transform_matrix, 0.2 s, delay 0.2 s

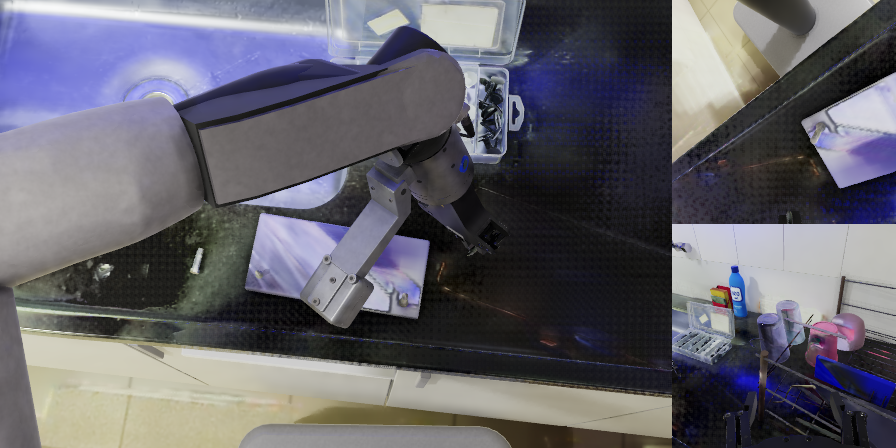R 258 -439 240, 90 33 -27, 34 -94 -1, 70. L 365 -93 53, -16 -33 -93, 60 72 -36, 5. Camera 157 9 861, 27 4 -96, 2 -100 -4
right matrix: 0.257 0.344 0.903 0.258 0.081 -0.939 0.334 -0.439 0.963 -0.013 -0.269 0.240; gripper: 0.070
left matrix: -0.785 0.598 -0.160 0.365 0.613 0.717 -0.332 -0.093 -0.084 -0.359 -0.930 0.053; gripper: 0.005

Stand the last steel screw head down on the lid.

left matrix: -0.893 0.336 -0.300 0.360 0.430 0.834 -0.346 -0.057 0.134 -0.438 -0.889 0.051; gripper: 0.002
